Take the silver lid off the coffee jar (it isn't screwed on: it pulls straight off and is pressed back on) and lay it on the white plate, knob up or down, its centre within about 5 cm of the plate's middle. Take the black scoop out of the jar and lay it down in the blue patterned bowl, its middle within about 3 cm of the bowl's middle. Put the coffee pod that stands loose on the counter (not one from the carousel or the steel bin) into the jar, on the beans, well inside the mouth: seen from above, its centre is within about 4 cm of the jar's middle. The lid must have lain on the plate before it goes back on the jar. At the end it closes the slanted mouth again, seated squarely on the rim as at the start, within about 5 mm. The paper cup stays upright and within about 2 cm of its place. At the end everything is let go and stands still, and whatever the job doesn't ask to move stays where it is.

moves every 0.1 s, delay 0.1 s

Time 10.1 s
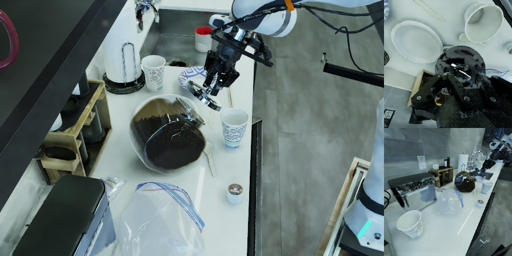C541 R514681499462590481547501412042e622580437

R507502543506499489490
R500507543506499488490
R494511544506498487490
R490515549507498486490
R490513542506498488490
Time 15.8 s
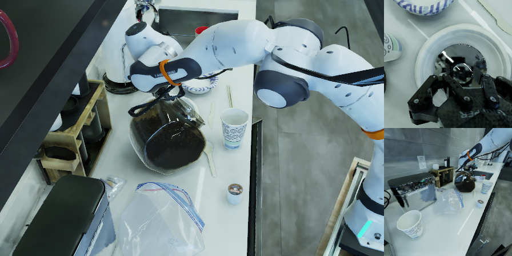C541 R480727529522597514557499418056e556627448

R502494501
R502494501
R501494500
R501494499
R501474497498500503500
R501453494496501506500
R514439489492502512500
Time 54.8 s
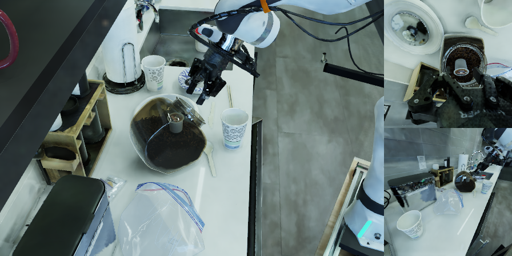C541 R501685495453585475550502413056e610582437

R490504546506500485500
R483514548507500483500
R485516537506500486500
R481522535507500485500
R480524534507500485500
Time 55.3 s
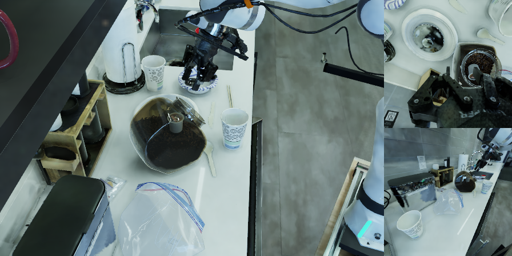C541 R497686508464591481551503414056e598586439

R477525537507500484500
R482519531506500487500
R480523530506500486500
R478527528507500485500
R475530529508501484500
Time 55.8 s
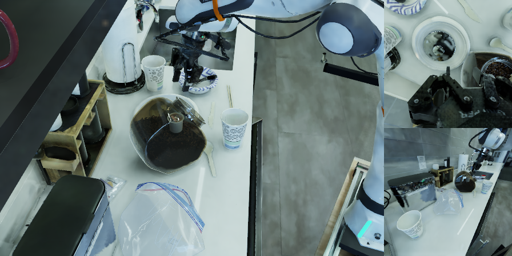C541 R489694517477597488554502416056e582595441

R479524524507501487500
R480526522507501486500
R483524519507501487500
R485521519507501487500
R486519517506502488500
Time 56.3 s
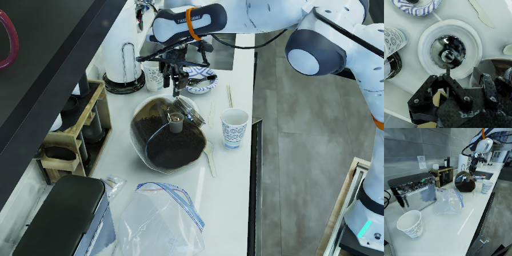C541 R482703523492600496557502418056e569605442

R489515515505502490500
R492513514505502491500
R495510513505502491500
R497508511505502491500
R498507510505502491500
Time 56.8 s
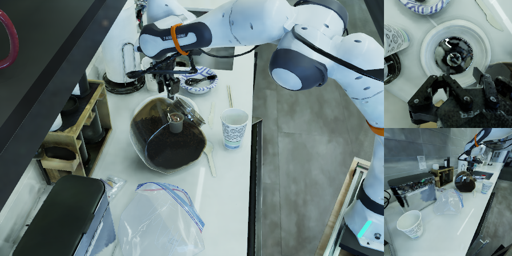C541 R478709525502600502558500419056e562614443

R498507510505503491500
R499507510506503492500
R500506511505503493500
R501503510504503495500
R502500509503503496500
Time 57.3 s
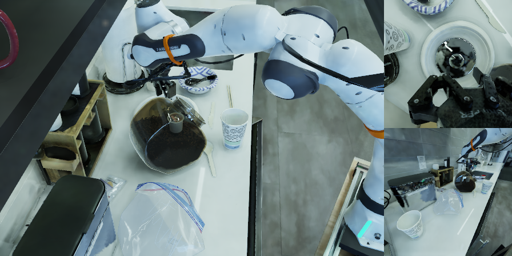C541 R477713526509599506559500419056e559618444

R503497508502504497500
R504496508502504498500
R504496508502504498500
R505496508502504498500
R504497506501503498500
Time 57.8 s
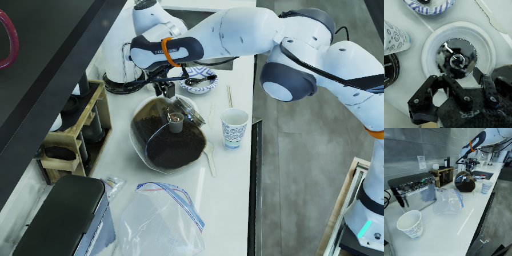C541 R477712527511599508558500419056e558620444

R502499504
hold
R498502499
R498502498
R499501498
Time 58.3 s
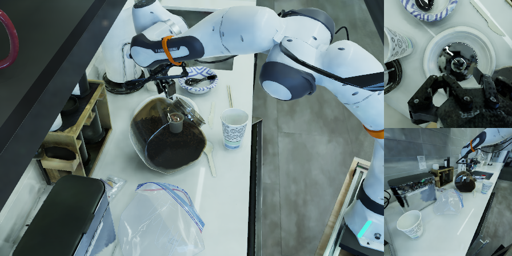C541 R478712528512599508556500417056e559620445

hold
hold
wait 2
R502510501500500500506
R503518502500500500506
R504525502
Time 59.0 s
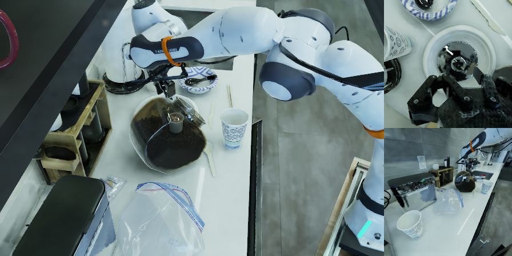C541 R478713528513599507556499417063e558621446

R502522502
R501521503
R500518503
R500516502
R500515502
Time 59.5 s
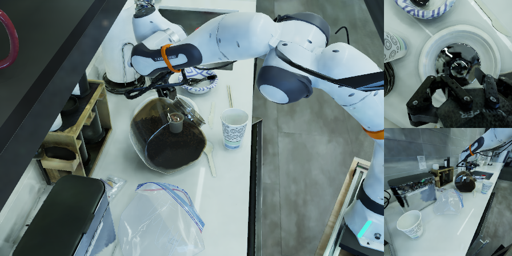C541 R479720529514599507556498417063e557623447

R500514501
R500513501500500503500
R500513501500500503500
R500512501500500503500
R499510501500499503500
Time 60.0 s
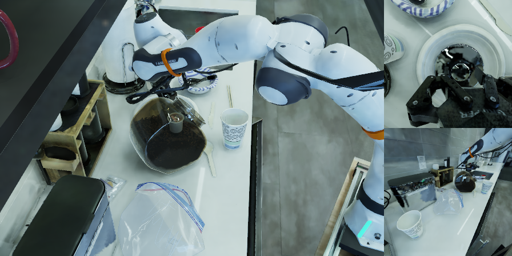C541 R480724529514599507556498417063e557625447

R498507500500499503500
R498505500500499503500
R498504500500499503500
R498503500
R499503500
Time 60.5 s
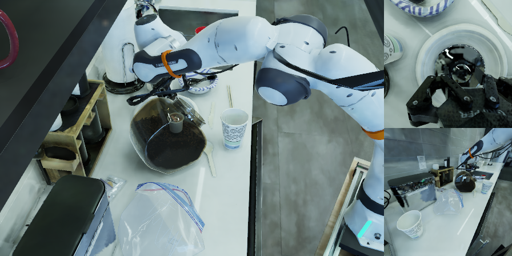C541 R480725529514599508556499417063e557625447

R499503499
R500502498
R500500497
R500498497
R500497497
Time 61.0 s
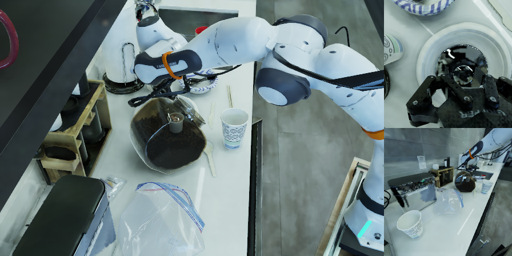C541 R480726530512599508557500418063e557625447

R500497497
R501497497
R501497498
R501498498
hold
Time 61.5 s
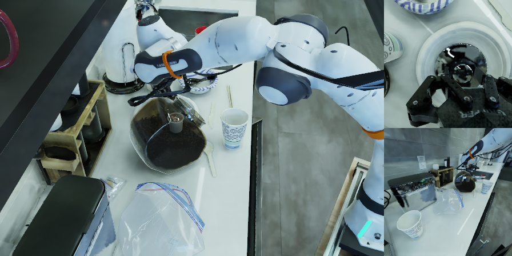C541 R479726529511599507557500418063e557624447

hold
hold
hold
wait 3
R500500502501500500460
R500500502501500500460
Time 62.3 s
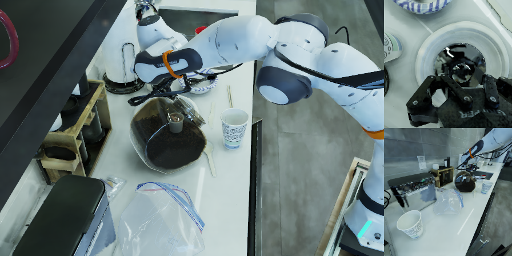C541 R480726529511599507557499418059e557624447

R500500501501500500460
R500500501501500500460
R501500501500500499460
R501500501500500499460
R501500501500500499460
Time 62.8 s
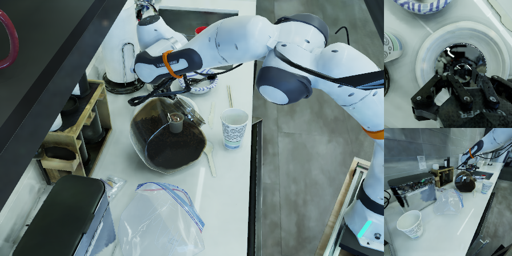C541 R479726529511599507557500418043e557624447

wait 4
R501478501
R501455501
R500456500
R499465498
R500480497
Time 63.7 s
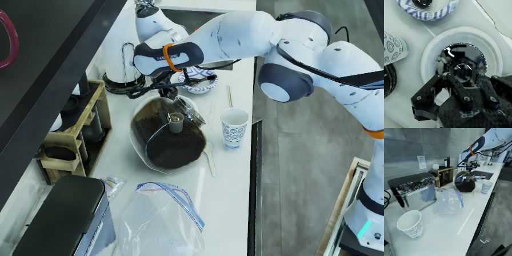C541 R479716530511599508557500418043e558622446

R501493498
R501499498
hold
hold
hold
